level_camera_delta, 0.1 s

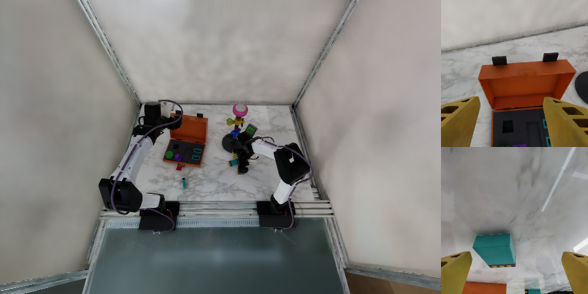R 116 946 424, -34 94 -7, 19 0 -98, 92. L -229 695 573, 20 58 79, 97 0 -25, 64. Camera 969, 2 87 50, 100 -2 0

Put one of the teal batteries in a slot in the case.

R499510498501501501501 L500500500500500500499
